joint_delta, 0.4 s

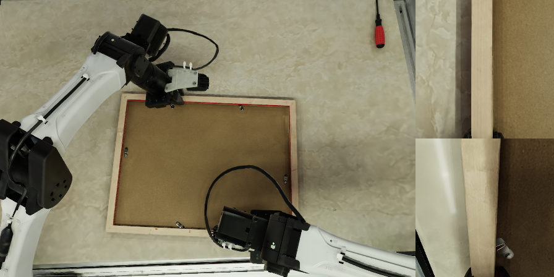R joints 71 105 64 -50 1 -15, 104 -107 24, 0 -2 -100, 100 -7 0, 19. L joints -29 149 131 -61 26 62, 436 69 24, -6 -47 -88, -100 8 3, 17. Camera 141 9 758, 25 -1 -97, -4 -100 0

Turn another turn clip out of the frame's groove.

R516553572514482515499 L497517493478460503499
